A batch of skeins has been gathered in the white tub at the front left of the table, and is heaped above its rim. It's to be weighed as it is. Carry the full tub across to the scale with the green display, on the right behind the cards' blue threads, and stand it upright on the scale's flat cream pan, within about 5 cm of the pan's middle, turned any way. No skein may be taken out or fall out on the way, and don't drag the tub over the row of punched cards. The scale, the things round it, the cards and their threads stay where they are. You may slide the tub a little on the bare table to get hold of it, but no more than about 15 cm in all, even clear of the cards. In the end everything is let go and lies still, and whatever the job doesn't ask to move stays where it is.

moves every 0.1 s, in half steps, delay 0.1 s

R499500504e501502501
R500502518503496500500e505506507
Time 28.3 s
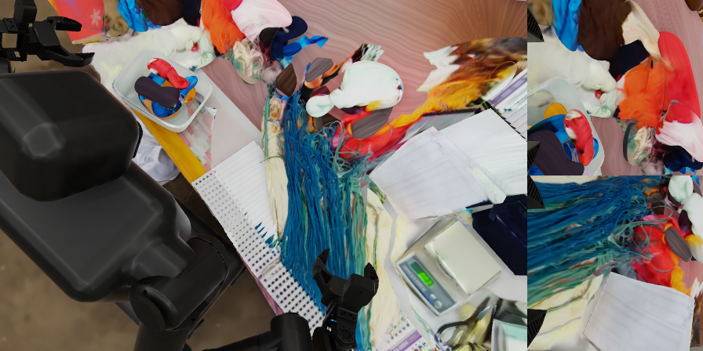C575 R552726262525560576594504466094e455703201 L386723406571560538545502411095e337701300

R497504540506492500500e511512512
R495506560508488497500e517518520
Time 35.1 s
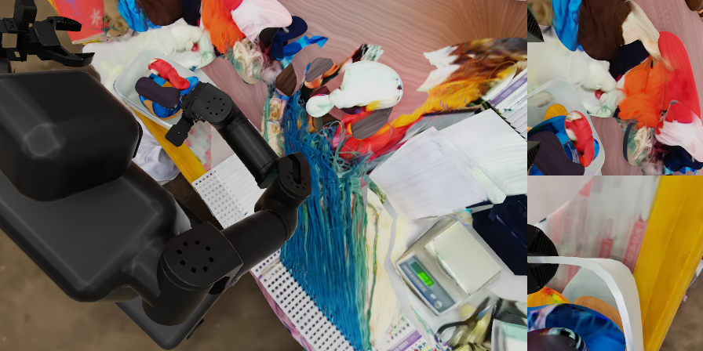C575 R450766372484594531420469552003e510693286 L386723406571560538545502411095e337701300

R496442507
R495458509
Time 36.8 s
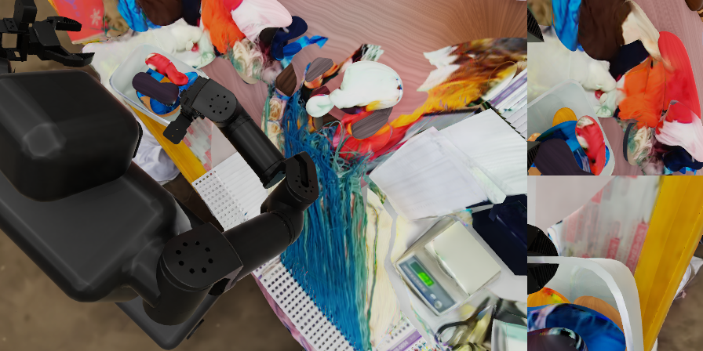C575 R452756369483593531420468552003e515691283 L386723406571560538545502411095e337701300

R539456447500504500497
R546448436
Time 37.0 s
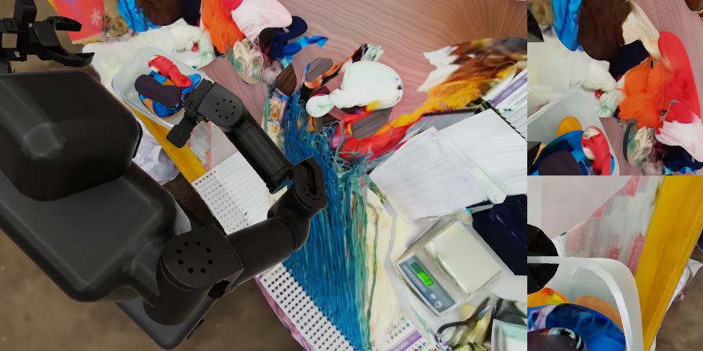C575 R457752364484594531421469553003e519690278 L386723406571560538545502411095e337701300

R550444429501504501497
R551440428501506501497
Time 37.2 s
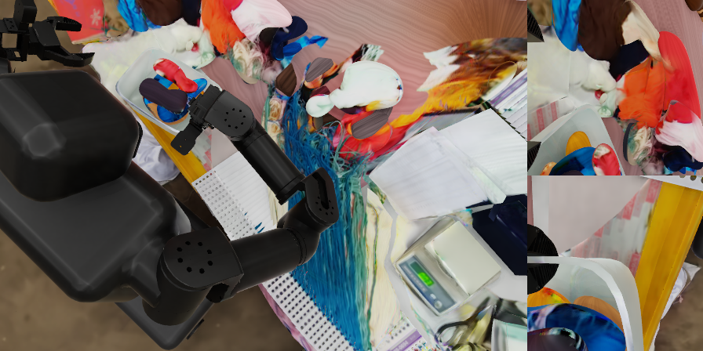C575 R462746357484593532422468554003e525688270 L386723406571560538545502411095e337701300

R552440426501506501497
R552440426503506500497
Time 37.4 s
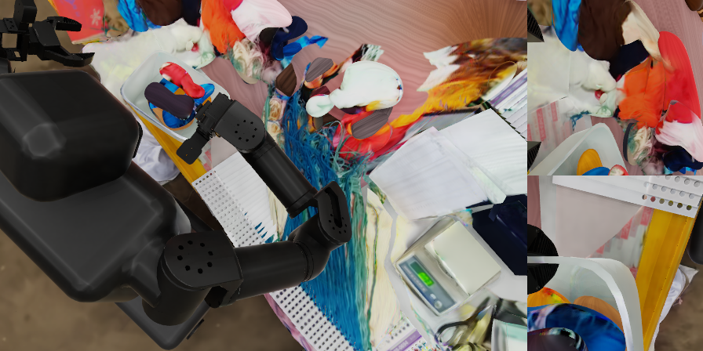C575 R468740349484593532423468556003e530686262 L386723406571560538545502411095e337701300

R555440426501508499497
R552440426500508500497
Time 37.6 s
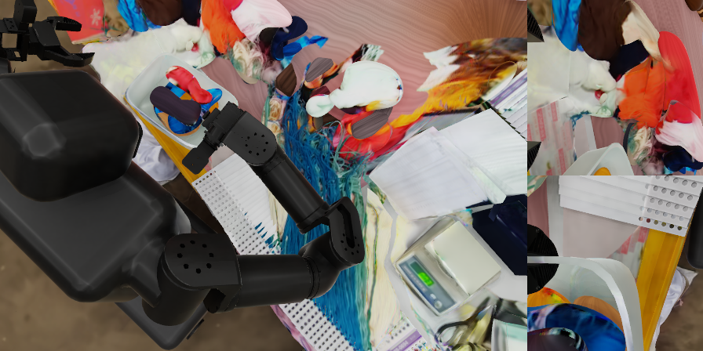C575 R474734341485593533425468558003e534682253 L386723406571560538545502411095e337701300

R554440428501508499497
R557442427501510499497
